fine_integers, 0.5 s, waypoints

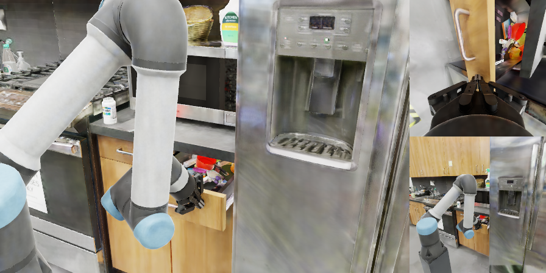R 526 -45 -69, 64 -3 -77, 77 -4 64, 1. Camera -221 -554 496, 78 51 -37, 55 -84 0
52628,-4536,-6858,18599,17708,6348,107

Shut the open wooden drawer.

56378,-3879,-7358,18085,17195,7023,0
